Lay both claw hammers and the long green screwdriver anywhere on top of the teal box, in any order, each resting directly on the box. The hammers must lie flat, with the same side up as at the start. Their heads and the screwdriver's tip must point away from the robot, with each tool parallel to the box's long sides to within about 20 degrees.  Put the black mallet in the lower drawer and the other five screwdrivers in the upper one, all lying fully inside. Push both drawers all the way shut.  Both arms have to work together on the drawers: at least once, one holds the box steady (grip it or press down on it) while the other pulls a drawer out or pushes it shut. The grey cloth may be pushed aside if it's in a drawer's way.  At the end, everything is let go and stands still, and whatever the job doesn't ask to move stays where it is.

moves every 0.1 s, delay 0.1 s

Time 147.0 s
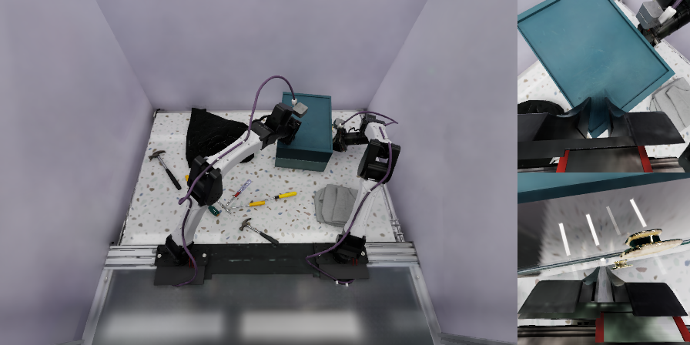C561 R583726417418551527532500595012 L538694405555559559573501432026

R488483498501499505500 L500507497
R488483499502499505500 L500507497
R489484498502499504500 L500507497
R490485498501500503500 L500507497
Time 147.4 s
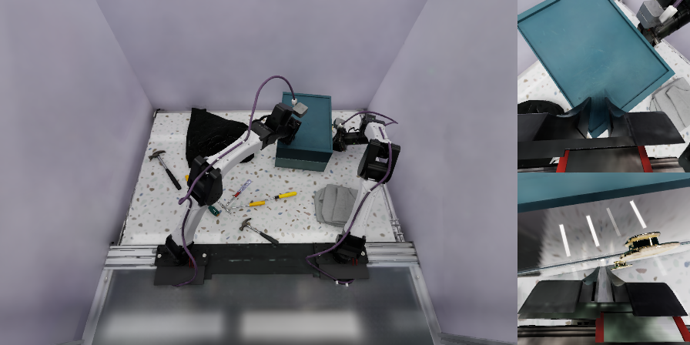C561 R582725417417549527531501595012 L538694405555559559573501432026

R494488498 L500507497
R495492499 L500507497
R495496500 L500507497
R495499500 L500507497
